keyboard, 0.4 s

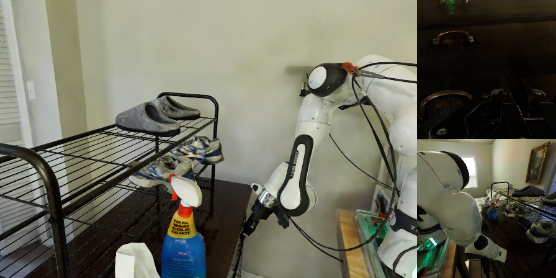R 162 632 850, -46 89 1, -29 -14 -95, 18. Camera 529, 1 27 96, 100 -4 0

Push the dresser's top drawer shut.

> d4 r2 s1
